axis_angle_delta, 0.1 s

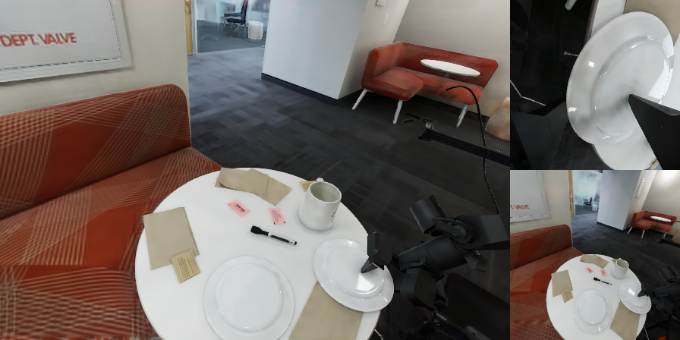R 242 -143 10, 39 14 -91, 86 31 41, 68. Camera 295 318 522, 48 -64 -60, -74 -66 11

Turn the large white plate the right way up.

position: -0.4 -0.2 0.7; rotation: 0.40 0.56 -0.72 0.3; gripper: 5.5
